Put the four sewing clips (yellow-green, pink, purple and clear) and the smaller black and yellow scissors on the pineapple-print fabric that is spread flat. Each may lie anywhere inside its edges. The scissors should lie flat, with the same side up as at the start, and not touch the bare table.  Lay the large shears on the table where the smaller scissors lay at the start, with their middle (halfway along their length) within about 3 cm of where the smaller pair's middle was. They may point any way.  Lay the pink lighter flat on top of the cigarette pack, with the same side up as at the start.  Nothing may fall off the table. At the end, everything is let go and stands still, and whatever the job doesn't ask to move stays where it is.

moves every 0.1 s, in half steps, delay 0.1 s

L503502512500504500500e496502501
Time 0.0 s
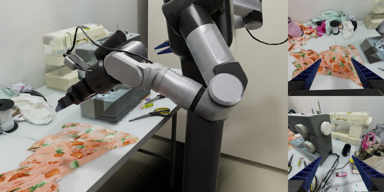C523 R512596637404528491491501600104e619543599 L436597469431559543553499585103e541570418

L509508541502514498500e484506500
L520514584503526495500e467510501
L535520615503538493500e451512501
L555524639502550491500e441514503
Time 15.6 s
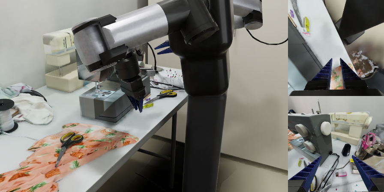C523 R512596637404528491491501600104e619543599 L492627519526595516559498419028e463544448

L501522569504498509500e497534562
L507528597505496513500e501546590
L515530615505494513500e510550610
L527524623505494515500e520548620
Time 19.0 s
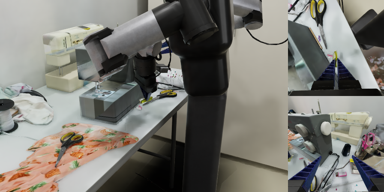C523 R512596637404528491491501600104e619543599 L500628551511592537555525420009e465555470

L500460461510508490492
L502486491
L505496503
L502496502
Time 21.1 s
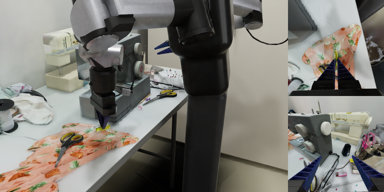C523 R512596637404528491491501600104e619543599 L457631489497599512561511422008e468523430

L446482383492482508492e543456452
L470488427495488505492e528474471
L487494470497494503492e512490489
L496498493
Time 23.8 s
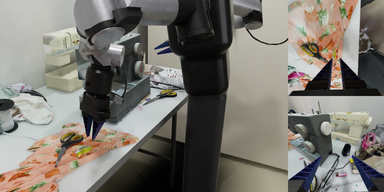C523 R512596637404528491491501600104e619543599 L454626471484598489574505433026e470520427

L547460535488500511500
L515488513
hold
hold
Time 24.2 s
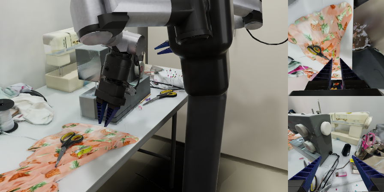C523 R512596637404528491491501600104e619543599 L461620477477596482575505433026e464522437

hold
L505506511502498500500e499508504
L513522542512494499500e493530514
L527544586526486496500e491560524
L550560624537478492500e495590534
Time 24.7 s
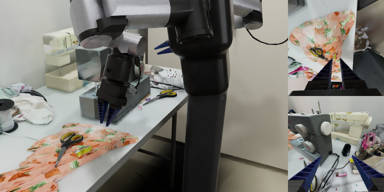C523 R512596637404528491491501600104e619543599 L463623483478597487577509437026e464527439

L569564657548468485500e507614539
L590558679555458478500e524632542
L596540688558446473500e544640542
L596520686558438465500e564640539
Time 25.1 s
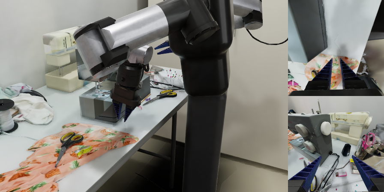C523 R512596637404528491491501600104e619543599 L477634517487597519592519465026e466550447

L582504668553432462500e579626534
L558492643544432460500e587608532
L539486610535440462500e583586525
L517488576526450470500e567560518
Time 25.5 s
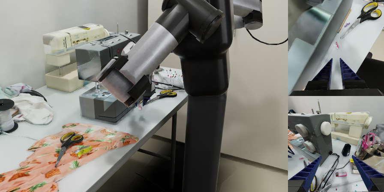C523 R512596637404528491491501600104e619543599 L492634551496587549599497514026e481574455

L509494543515468482500e543534511
L503500514505488493500e517514504
hold
hold
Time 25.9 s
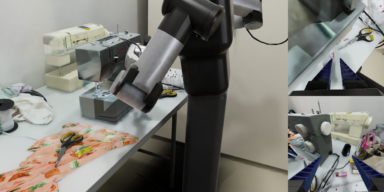C523 R512596637404528491491501600104e619543599 L494632559495582557594484531026e489581457

L500504498
L500504498
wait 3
L494510501495484503500
L487520505489470506500
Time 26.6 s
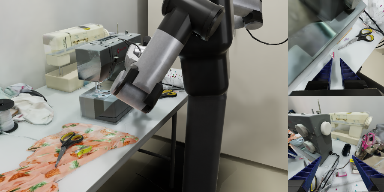C523 R512596637404528491491501600104e619543599 L493633558493583556593485534026e490581458

L496526509489468506500
L493530508489468506500
L501532504493482504500
L504534501
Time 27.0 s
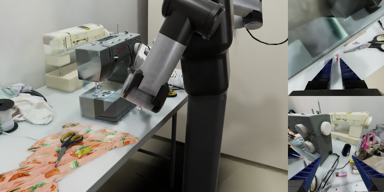C523 R512596637404528491491501600104e619543599 L491638560478586546584492554026e495585466

L502526498
L502516498e489494498
L500506500500500500473e486494501
L498500500500502500473
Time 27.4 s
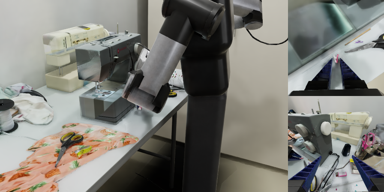C523 R512596637404528491491501600104e619543599 L491642560477586545583493556020e496586466

L500498502500500500487
L498498502500500502488
L498498502500500502488
L500498502500500500488
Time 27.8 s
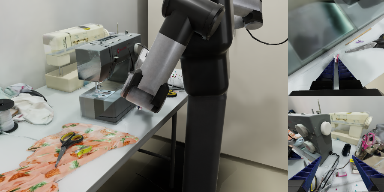C523 R512596637404528491491501600104e619543599 L491642559477586545583493555012e495585465

L505474493505510497490
L509450484512520491490
L507450476518526490490
L509464474520528489490
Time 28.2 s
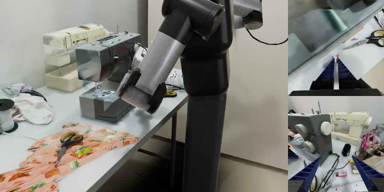C523 R512596637404528491491501600104e619543599 L493637557486584552588486546012e492583459

L510472469518528490490
L510472469518528490490
L504482483511516494490
L495494495
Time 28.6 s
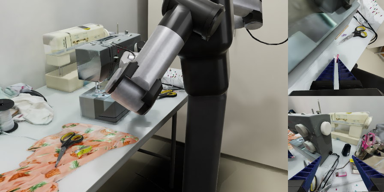C523 R512596637404528491491501600104e619543599 L495632551504578563593474526012e487575445

L500496502
hold
hold
L499500496498504502490e492494500
L493506477494512510490e474474493
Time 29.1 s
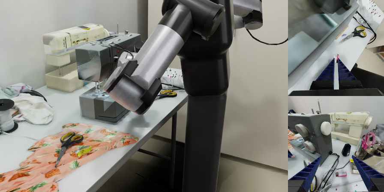C523 R512596637404528491491501600104e619543599 L495631551505577563593474525012e485573443

L481514451487520517490e454448486
L463518426483524524490e438422479
L445516406477526527490e433398476
L426510387472524529490e441382472
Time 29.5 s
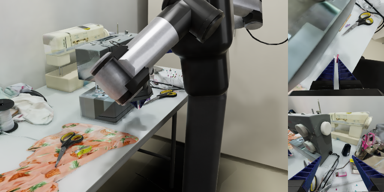C523 R512596637404528491491501600104e619543599 L489634539502584555599489513012e476561440

L410498378472518529490e454374469
L403486376475510526490e472374465
L407474385478504521490e490384465
L421468403481500516490e502404471
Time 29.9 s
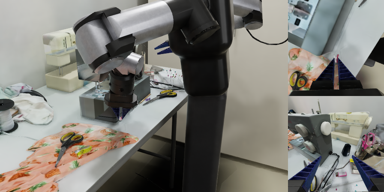C523 R512596637404528491491501600104e619543599 L473634518492591540600507503012e468539434

L441470427487498513490e507430478
L466482456493498508490e507458486
L490494484e503484495
hold
